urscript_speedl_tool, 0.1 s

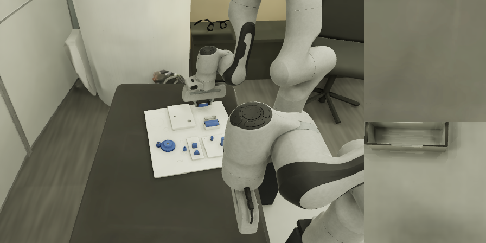R 101 882 1006, -2 100 -2, -98 -3 -22, 49. L 136 615 345, 6 100 -2, -3 3 100, 77. Camera 919, 0 71 71, 100 0 0

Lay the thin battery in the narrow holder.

speedl(in_tool([0.122, -0.030, -0.086, 0.09, 0.00, 0.07]), a=5) # right
rq_move(129) # right
speedl(in_tool([0.000, 0.000, 0.000, 0.00, 0.00, 0.00]), a=5) # left
rq_move(2) # left
